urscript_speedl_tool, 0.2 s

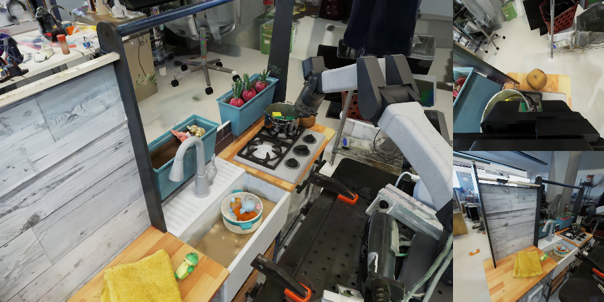R 255 568 932, 7 68 73, 87 31 -38, 6. Camera 777, 0 61 79, 100 0 0

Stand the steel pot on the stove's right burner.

speedl(in_tool([0.004, -0.003, -0.001, 0.00, 0.00, 0.00]), a=5)
rq_move(255)
